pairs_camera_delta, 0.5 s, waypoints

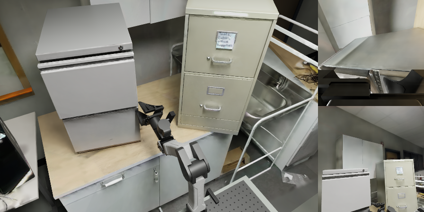R -104 10 1198, -47 -78 41, -27 57 77, 74. Camera 1163, -1 -72 -69

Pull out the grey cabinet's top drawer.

position x=+19 y=-5 z=-12 rotation rx=+3.4 ry=+5.8 rz=-3.3 grip=-40
